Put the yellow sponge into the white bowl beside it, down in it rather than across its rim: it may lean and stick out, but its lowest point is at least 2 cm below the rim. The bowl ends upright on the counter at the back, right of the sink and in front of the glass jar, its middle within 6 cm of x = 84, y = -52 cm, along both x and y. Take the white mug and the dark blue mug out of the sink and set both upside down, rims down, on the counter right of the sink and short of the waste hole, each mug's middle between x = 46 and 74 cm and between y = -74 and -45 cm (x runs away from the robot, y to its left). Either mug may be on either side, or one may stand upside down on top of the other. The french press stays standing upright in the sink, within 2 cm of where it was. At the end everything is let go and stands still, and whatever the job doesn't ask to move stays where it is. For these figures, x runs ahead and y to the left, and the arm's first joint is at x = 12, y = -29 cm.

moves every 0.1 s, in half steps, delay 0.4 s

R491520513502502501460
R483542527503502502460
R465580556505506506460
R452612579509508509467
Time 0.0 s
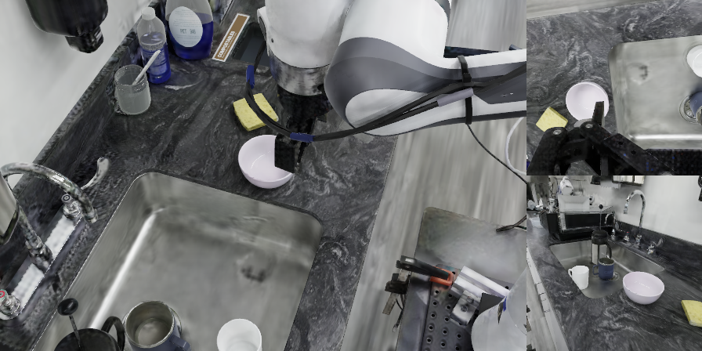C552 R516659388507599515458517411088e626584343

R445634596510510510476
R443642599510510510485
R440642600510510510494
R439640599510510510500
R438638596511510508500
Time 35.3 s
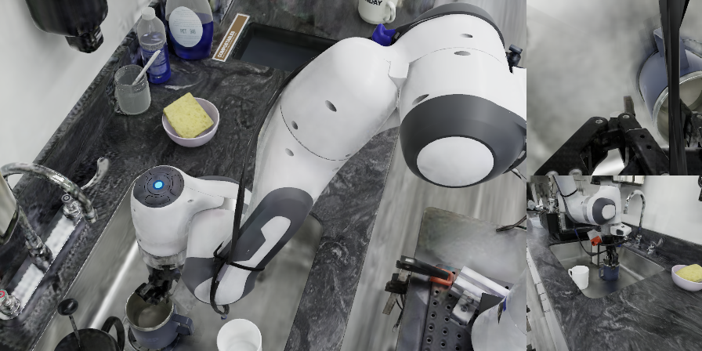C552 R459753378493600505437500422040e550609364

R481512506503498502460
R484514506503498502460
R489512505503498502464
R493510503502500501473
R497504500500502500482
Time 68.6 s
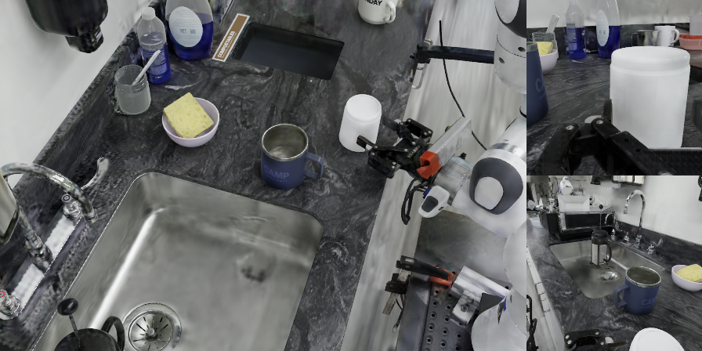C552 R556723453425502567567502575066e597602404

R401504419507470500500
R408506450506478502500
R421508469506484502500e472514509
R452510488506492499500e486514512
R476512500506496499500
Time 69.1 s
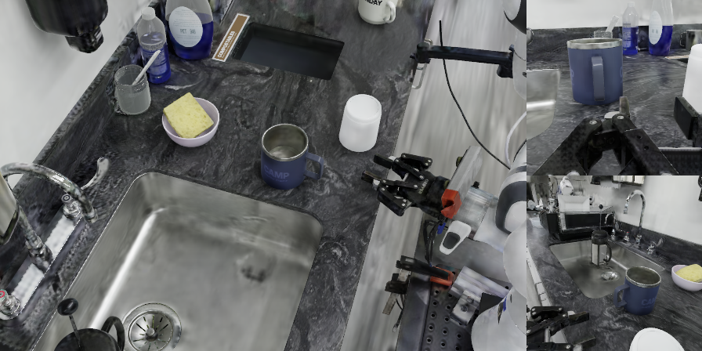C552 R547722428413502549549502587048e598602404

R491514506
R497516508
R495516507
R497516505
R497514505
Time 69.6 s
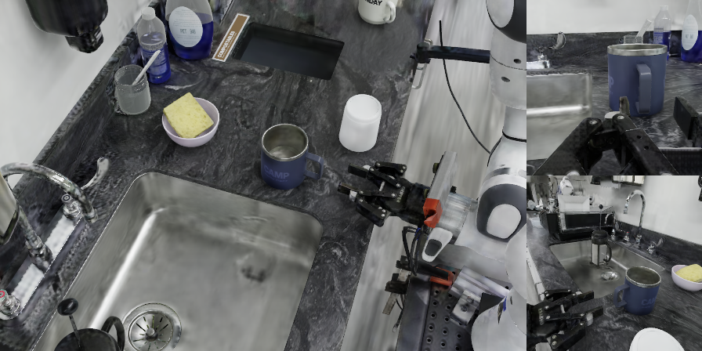C552 R538721424410499543543502590048e594602404

R498512503
R499508502
R498504499
hold
hold
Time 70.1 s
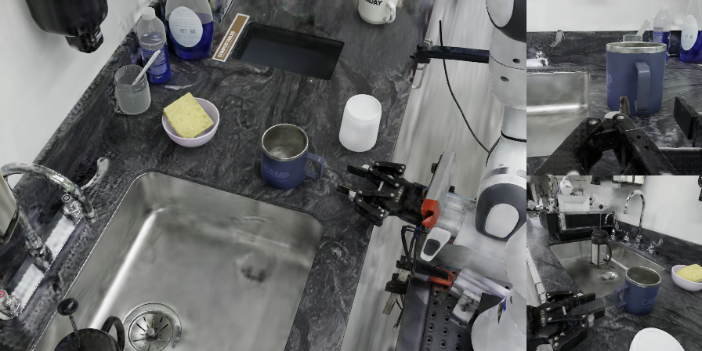C552 R538723424410500543543500590048e594603405

R500496500
R502496501
R502496501
R502496501
R502496501
R502496501
R502496501
R502496501
R502496501
R502496501
R502496501
R500496500
R502496501
R484496509
R467496516500498500500
R447496519
R432500521497492500500
R431504518496490499500
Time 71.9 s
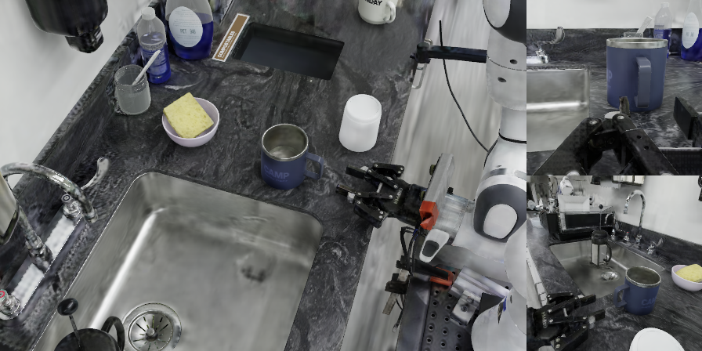C552 R538724424410500543543500590047e594604406

R437506517497492498500
R446508514497494498500
R454508510494496498500
R468510504494496498500
R477510501494496498500
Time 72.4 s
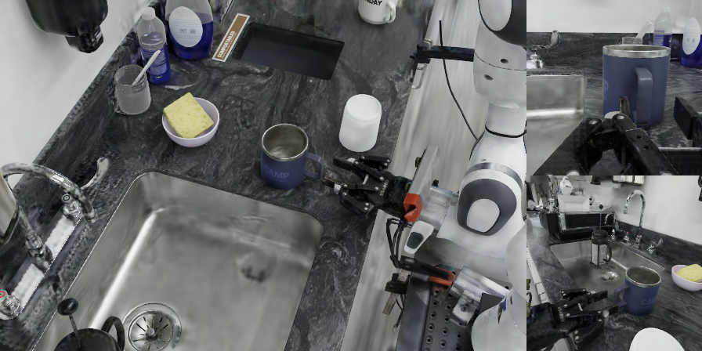C552 R529722429410498543543498590047e591603404

R484510499495496497500
R487510498495496497500
R488510496495496497500
R486508495494496498500
R488506496496496499460
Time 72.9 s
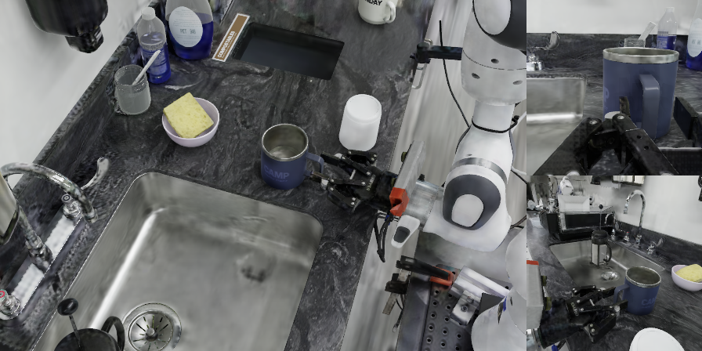C552 R525722431409498542542498591047e589603403

R490502498498498499460
R496502499498500499460
R498500499500500500465
R501500498500500500475
R503500500500500500484
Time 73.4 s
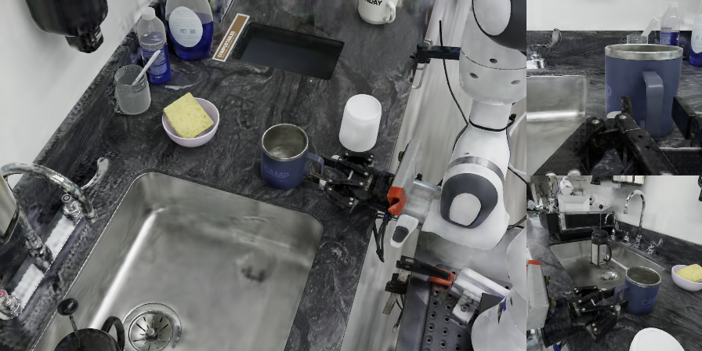C552 R524723431409500541541500591035e589603402

R503500500500500500485
R503500500500500500485
R508474499488500506490
R513450495476500510490
R525440493451500522490
R534436490431500532490
R540440489419502543490
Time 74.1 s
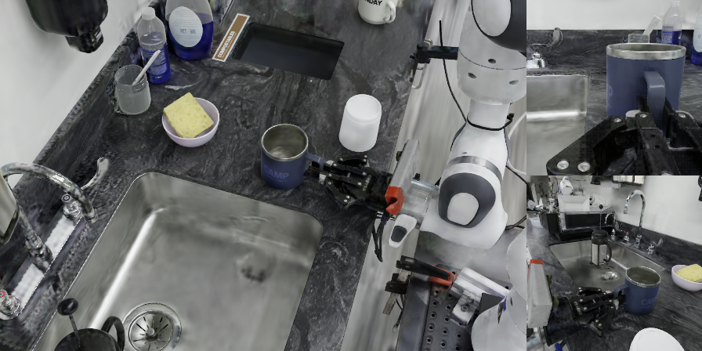C552 R523723431409500541541501591015e589601401

R541448487412502546490
R541458487411502547490
R538464485408500548490
R536468486410500549490
R535468488410500549490
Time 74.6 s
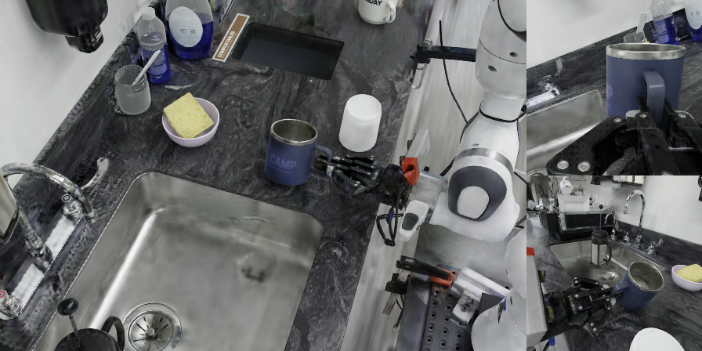C552 R528717430409502541538546580015e594596395

R534470490410502549490
R534472490410502549490
R533474491410502549490
R533474491408500551490
R532476493408500551490
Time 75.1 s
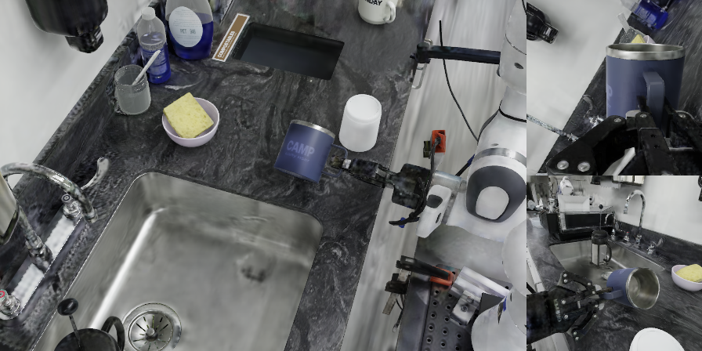C552 R534715428409502542519591536015e600594393

R531478495408502551490
R529480496411502550490
R528484495411502550490
R526486494410502552490
R526490494410502552490
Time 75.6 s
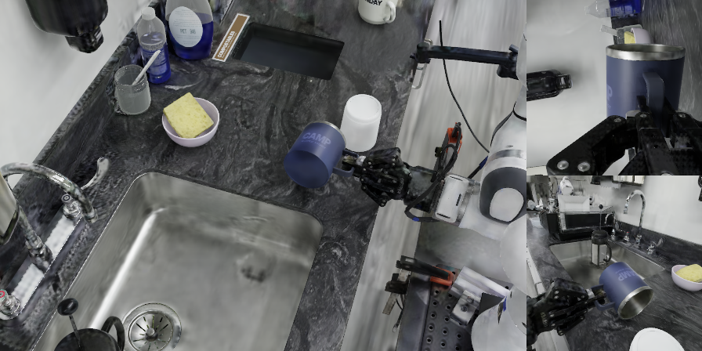C552 R539715427410503543491596475015e604593393

R526494494410502552490
R525496496410502552490
R524502497415502548490
R521506498422502545490
R518512498442502538490
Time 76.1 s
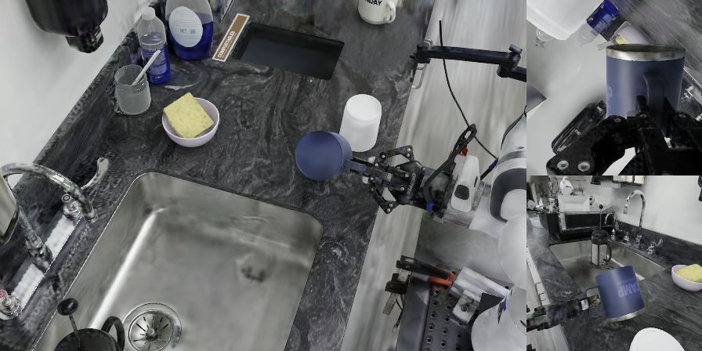C552 R543715426410503543469564430015e607594394

R514518500459502530490e535544558
R510518502477502523490e535548561
R507518505487500518490
R502516504494500515490
R496514502497498515490
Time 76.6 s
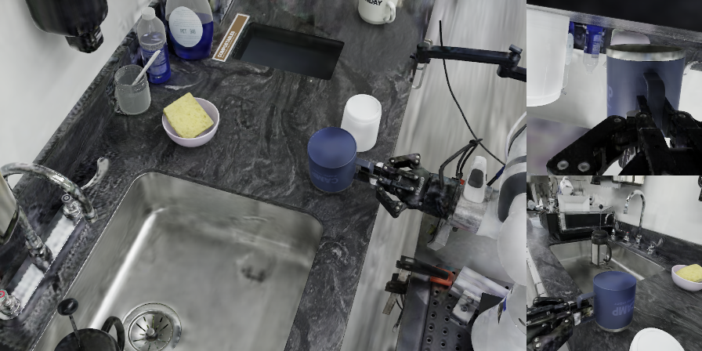C552 R547719425410505544457510410015e610596398

R494508501499498512490
R496506499500498510490e521530532
R496502499503498507537e524524524
R498500499503500507536
R500500497504500505536
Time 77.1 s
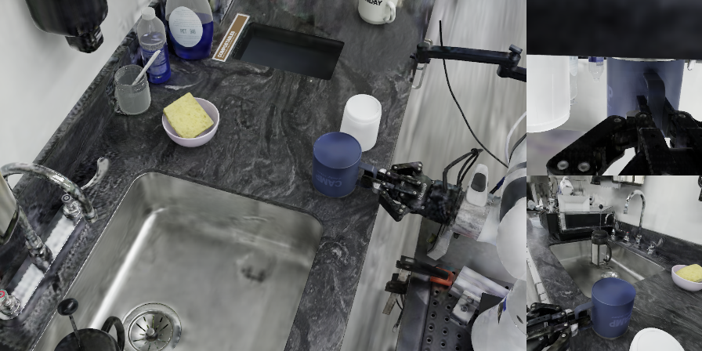C552 R548723425410503544456501410015e613601404

R500502497505498503527
R500502497505498503518
R498502499503500502509
hold
R498496499
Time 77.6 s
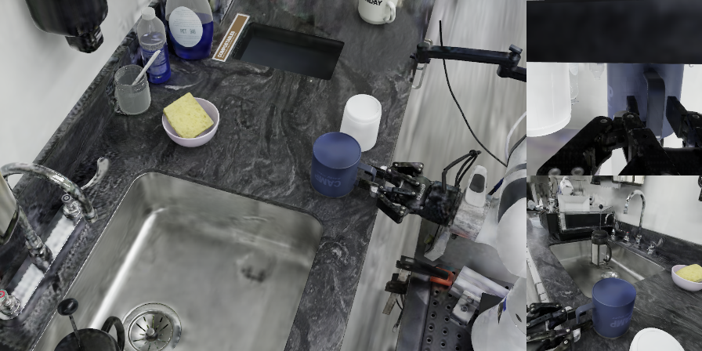C552 R548723425410502544456499410038e615603406

R500494500
R500492500
R502494501
R502496501
hold
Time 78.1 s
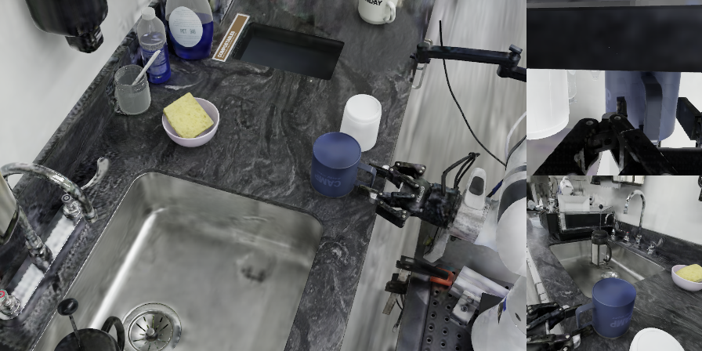C552 R548724425410500544456500410052e616605408

hold
R516496491500500500537
R530494485500500500537
R549494478501500498533
R563494473501502498524
